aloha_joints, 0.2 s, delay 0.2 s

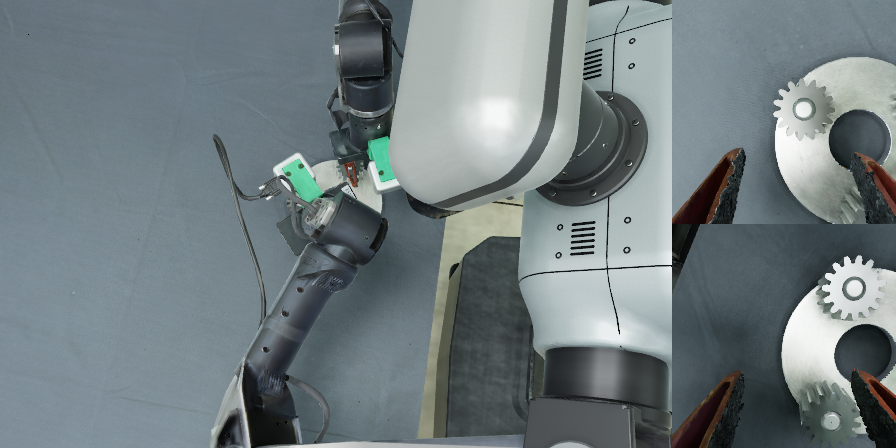R joints 8 134 -34 -29 -78 -16, 199 -138 70, -13 29 -95, 91 41 0, 55. L joints -4 169 -52 60 93 -61, 280 -59 63, 30 -35 -89, -74 -68 2, 56. Camera 197 242 991, 5 -30 -95, -99 -15 0
[-0.074, 2.953, -0.903, 1.042, 1.628, -1.070, 0.61, 0.147, 2.330, -0.595, -0.511, -1.360, -0.285, 0.61]

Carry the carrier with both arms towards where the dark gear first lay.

[-0.141, 2.923, -0.843, 1.002, 1.640, -1.104, 0.61, 0.193, 2.289, -0.535, -0.478, -1.373, -0.259, 0.62]
